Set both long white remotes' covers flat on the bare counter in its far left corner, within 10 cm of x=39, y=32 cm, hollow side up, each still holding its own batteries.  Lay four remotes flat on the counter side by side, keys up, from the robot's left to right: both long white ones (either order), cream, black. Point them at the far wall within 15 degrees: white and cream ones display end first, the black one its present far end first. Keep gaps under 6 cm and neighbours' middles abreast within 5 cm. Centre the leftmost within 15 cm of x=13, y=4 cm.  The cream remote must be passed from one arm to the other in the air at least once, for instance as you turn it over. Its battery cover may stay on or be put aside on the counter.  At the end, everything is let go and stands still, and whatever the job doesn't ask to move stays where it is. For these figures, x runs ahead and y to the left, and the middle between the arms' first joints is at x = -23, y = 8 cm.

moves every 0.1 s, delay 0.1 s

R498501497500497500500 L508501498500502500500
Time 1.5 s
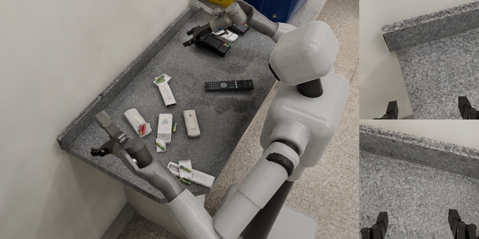C550 R507760585423562517523501597072e632744556 L431759441443559556570501571072e522745350

R497502495500495500500 L517503495500504500500
R496503494501493500500 L527505491500507500500e518476468
R494504491501490499500e504477510 L533506489500508500500e523466462
R494504490500489499500e501476510 L534508486498508500500
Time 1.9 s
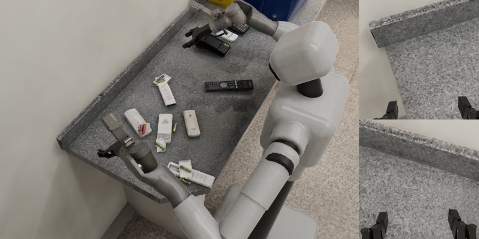C550 R505761581422562508511501599072e632741558 L440760438448558562576500565072e527739342

R494503493501490499489 L535509488499509500488
R493504492501490500489 L536510488499509500488
R493504490500489500492 L537512487498509499492
R496503494500493499500 L525509491499506499500
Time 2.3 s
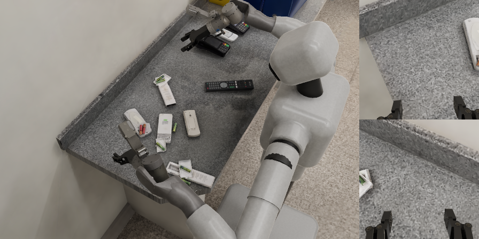C550 R503763576422562496495501600062e631735560 L455763434456559568585501553061e537731332

R495502495501493500500 L524506492501505499500
R493502490501490500500 L530505491501507500500
R492504489500489500500 L535507489501508499500
R494502493500493500500 L524504492500505500500
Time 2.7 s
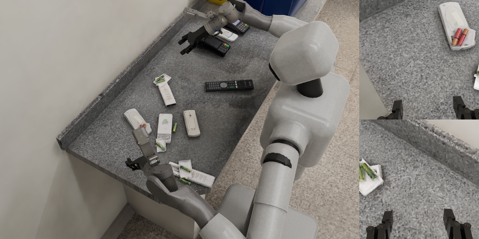C550 R500764573423563486482500598061e628734561 L466765430464559572590500545061e547737330

R494503493500493500500 L523504492500505500500
R493503489500490500500 L530505491501508500500
R492504489500489499500 L535506488501508500500
R494501493500493500500 L523504491500505500500
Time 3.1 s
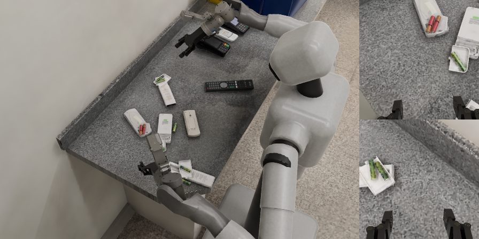C550 R498766570426563477470500595061e624733562 L477767427471558576594500535061e558740328

R493501493500492500500 L523504492500505499500
R493503490500490500500 L530505491500507500500
R492503488500489500500 L535507489501508500500
R495502493500493500500 L523504492500505500500
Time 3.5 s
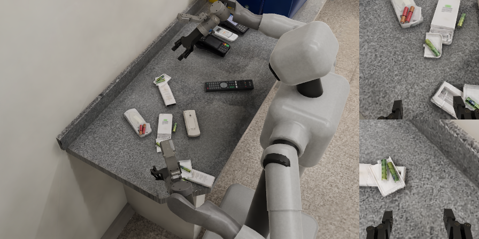C550 R496767566430563467457500590061e618732562 L489769423479558579597500525061e568741328

R494502493500492500500 L522505491500505500500
R493504490501490500500 L529504491500508500500
R491503489500490500500 L530506490500507499500
R494502492500493500500 L520504493500504500500
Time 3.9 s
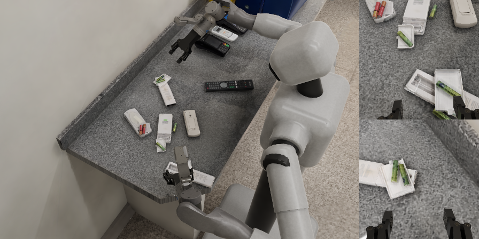C550 R493769562435563458446500584061e611732561 L499770420487558581599500516061e577740328

R493503491500490500500 L516503494500503500500
R492504487500487499500 L516502494500504500500
R491503489500490499500e477489497 L512502495500503500500e510486497
R492502492501492500500e481488498 L505502497e504485495
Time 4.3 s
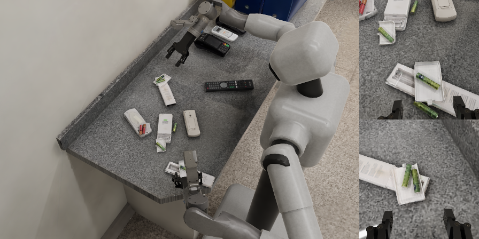C550 R491770558442563449434501575061e603730560 L505771418491557582599500511061e582739328

R495503494501492500500 L502502499
R495502493500493500500
R495502494500494500500
R496501494500495500500 Le499490497
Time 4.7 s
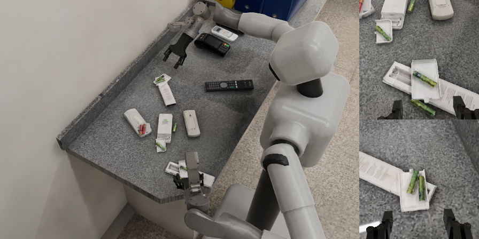C550 R489771555448564444427500568061e596727559 L506772417491557581599500511061e583735327

R496501494501495500500e486490496 Le499489496
R496502495501494500500e484488495 L501501499
R497502498501496499500
hold
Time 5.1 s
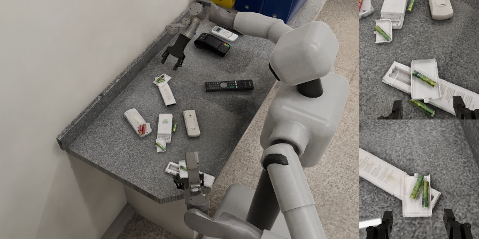C550 R488772553452564441423500563061e592725557 L506772417491558581599500511061e583734326

hold
hold
hold
hold
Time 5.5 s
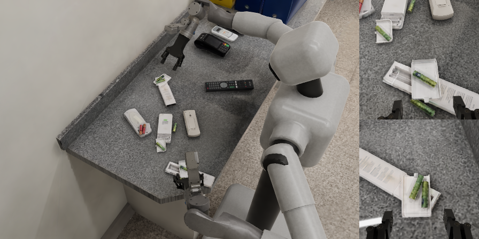C550 R488772553452564441423500563061e591725557 L506772417491557581599500511061e582733326

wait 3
L499506508
L498511515
L500515521
L500516521500502500500
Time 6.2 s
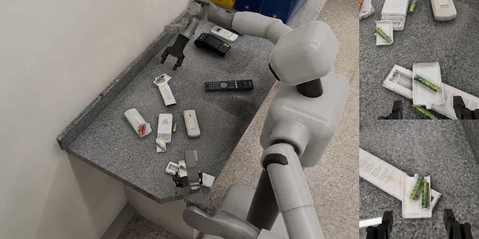C550 R488772553452564440422500563061e591725557 L505775422490557581599500512061e579733325

L501514518
L500512514
L500507508
L500506506
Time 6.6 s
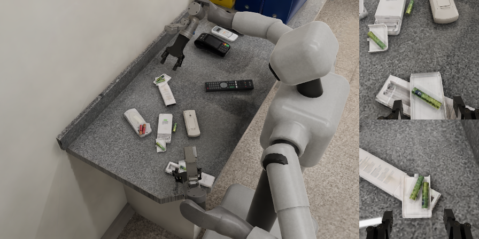C550 R488772553452564440422500563061e591725557 L505779428492557582600500510061e574733325

L499507506
L499507506
L499506506
L499506505
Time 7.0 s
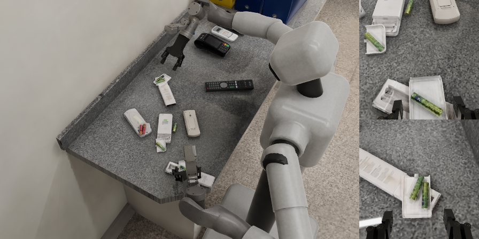C550 R488772553452564440422500563061e591725557 L504782431492557581599500510061e571733325

L500504503
L500504503
L499505504
L500504503
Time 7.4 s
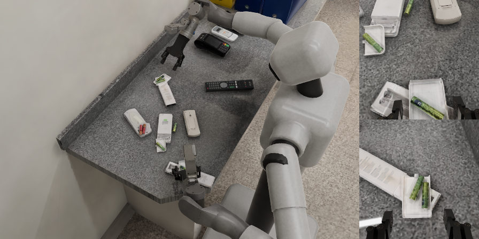C550 R488772553452564440422500563061e591725557 L504783432492557581600500510061e569733325

L500502501
hold
hold
L500501500500500499476
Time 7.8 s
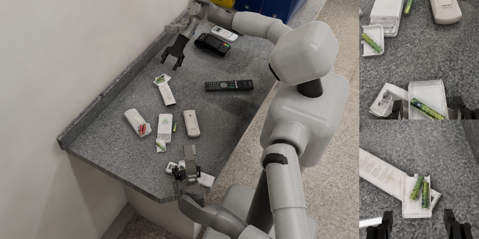C550 R488772553452564440422500563061e591725557 L504783432492557581600500510061e569733325

L500501500500500500476
L500500500500500500485
L500500500500500500493
L500500500500500499493
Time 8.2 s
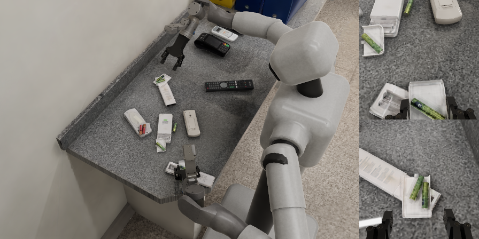C550 R488772553452564440422500563061e591725557 L504784432492557582600500510044e568733325

L500500500500500499493
hold
hold
L500496500
L500491500
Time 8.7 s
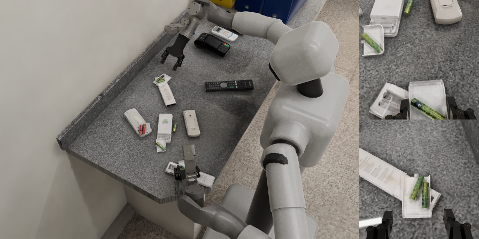C550 R488772553452564440422500563061e591725557 L504783432493558581600499510044e568734325

L495483502
L491479503
L480478507500498502490
Re502492503 L472479510500497502490
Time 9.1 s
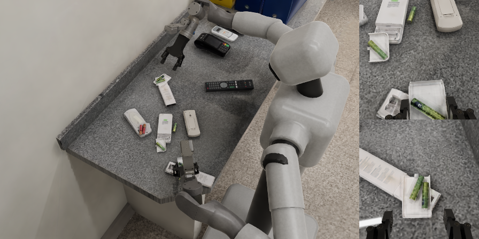C550 R488772553452564440422500563061e591724557 L501777434492558581599499511044e564733325

Re502491503 L480486507
R502502504 L478494507500499501490
L470498510500498500490
L466497511500497500490
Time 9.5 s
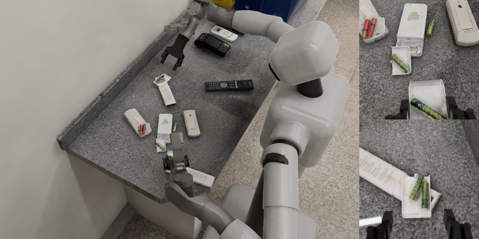C550 R487772553452565441422500563061e591723557 L491773438489557581599499514044e554730326

L466498511500497500490
L465500511499497501490
Re501492502 L464501511499497501490
Re501491502 L478500507
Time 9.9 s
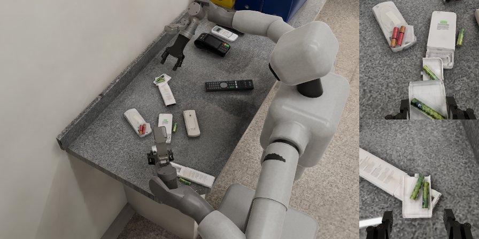C550 R487772553452564440422501563061e591722557 L477772443485557581598499519044e539720329

R501501502 L477501506499499500490
L471500510500498500490
L464502510498497501490
L479504505
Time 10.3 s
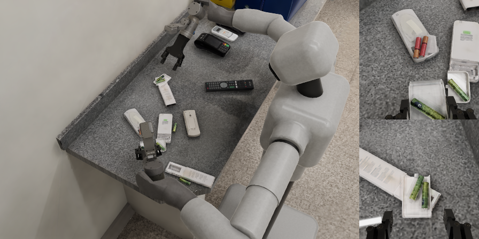C550 R488772553452565440422500563061e591721558 L466771447483556581598499522044e527707335

R498504497 L478504506498498500490e479475520
R496507495 L471501510500497500490e476475526
R496510492500501500500e499497500 L465502511499497501490
R498508493e500496501 L479503506
